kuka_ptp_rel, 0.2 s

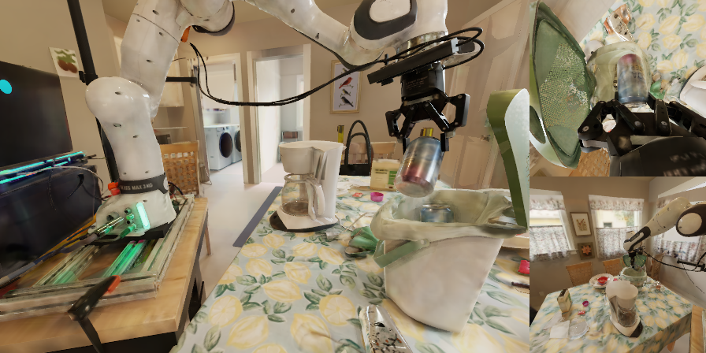R joints 6 29 -25 -92 0 124 -43, 662 -230 325, 2 -21 -98, -46 87 -20, 64. Camera 268 -629 407, 12 96 -27, 99 -14 -4

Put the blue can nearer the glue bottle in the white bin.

PTP_REL {A1 -0.51, A2 0.50, A3 0.20, A4 0.48, A5 0.30, A6 -0.11, A7 -0.59}
